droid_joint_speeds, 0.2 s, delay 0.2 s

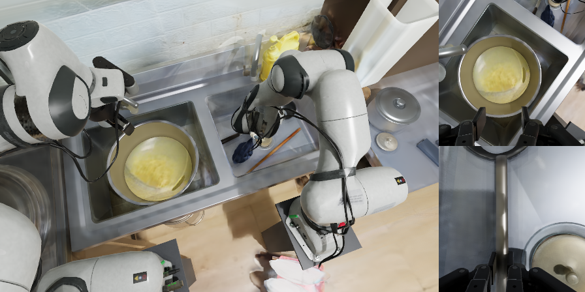R joints -5 60 7 -122 31 196 48, 509 -341 23, 19 -5 -98, -97 -16 -18, 17. L joints -10 -37 -3 -144 -7 112 45, 367 199 580, 7 -11 -99, -82 -58 1, 50. Camera -31 50 1196, 38 -13 -92, -32 -95 0

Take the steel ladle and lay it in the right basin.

[0.03, 0.00, -0.02, 0.01, 0.04, -0.02, -0.03, 1.00, 0.00, 0.00, 0.00, 0.00, 0.00, 0.00, 0.00, 0.44]
